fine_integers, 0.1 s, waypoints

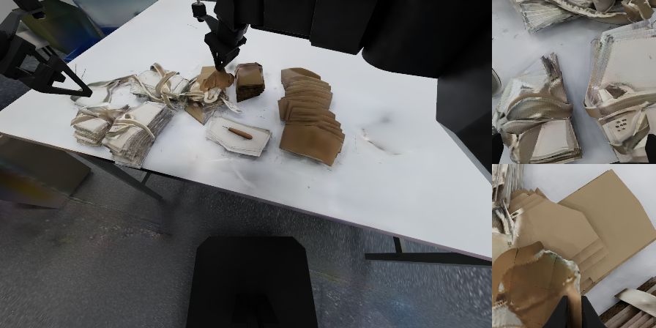R 713 108 90, 23 37 -90, 83 -55 -1, 9. L 536 409 149, 36 -21 -91, -51 -86 0, 100. Base. Camera 217 25 355, 50 0 -87, 0 -100 0
71321,10826,9047,-25265,-13500,-5665,873,53645,40942,14854,28587,-7811,6317,9968,0,0,0

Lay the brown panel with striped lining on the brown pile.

71462,10749,8441,-25265,-13500,-5665,0,53627,40964,14758,28606,-7815,6278,10000,0,0,2
